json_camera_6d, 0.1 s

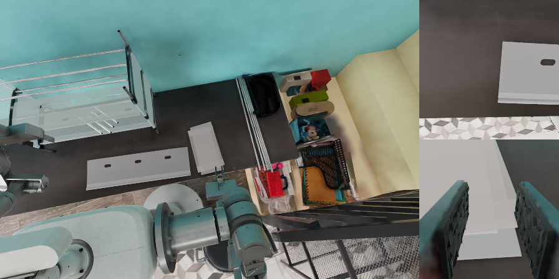R 54 170 1197, -8 -76 64, 99 -14 -4, 28. L -801 11 987, 3 24 97, 98 -20 2, 94. Camera 1260, 0 -27 -96
{"right": {"position": [0.054, 0.170, 1.197], "rotation": [-0.120, -0.634, -0.764, 0.990, -0.137, -0.042], "gripper": 0.028}, "left": {"position": [-0.801, 0.011, 0.987], "rotation": [-0.197, -0.951, 0.239, 0.980, -0.197, 0.022], "gripper": 0.094}}

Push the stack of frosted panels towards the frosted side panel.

{"right": {"position": [0.055, 0.172, 1.199], "rotation": [-0.119, -0.635, -0.763, 0.990, -0.133, -0.044], "gripper": 0.028}, "left": {"position": [-0.801, 0.011, 0.987], "rotation": [-0.196, -0.951, 0.241, 0.980, -0.196, 0.022], "gripper": 0.094}}
